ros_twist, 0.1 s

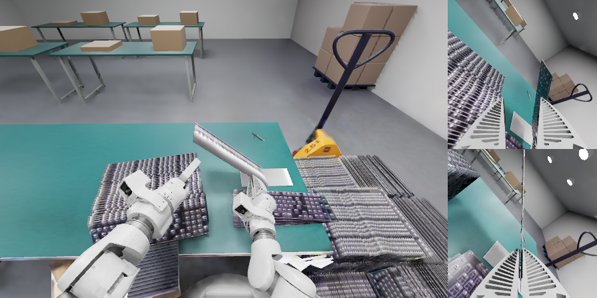R 502 -90 132, 98 -4 -20, 13 -64 76, 3. L 443 132 249, 92 -22 -32, 12 -62 77, 68. Base. Camera 59 23 675, 75 0 -66, 1 -100 0

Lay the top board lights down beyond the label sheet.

right_twist: {linear: {x: 0.003, y: -0.002, z: -0.005}, angular: {x: -0.55, y: 0.01, z: 0.11}}
right_gripper: {position: 0.000}
left_twist: {linear: {x: 0.039, y: -0.065, z: 0.006}, angular: {x: -0.43, y: 0.04, z: 0.04}}
left_gripper: {position: 0.059}
cmd_vel: {linear: {x: 0.000, y: 0.000}, angular: {z: 0.00}}
